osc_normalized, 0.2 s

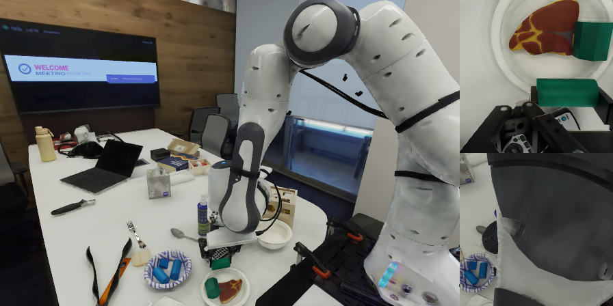R 406 225 65, 1 2 -100, 44 90 2, 60. Camera -35 584 637, 71 -63 -33, -66 -75 2

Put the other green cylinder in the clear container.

[-0.002, -0.004, 0.001, -0.003, 0.000, -0.001, 0.55]
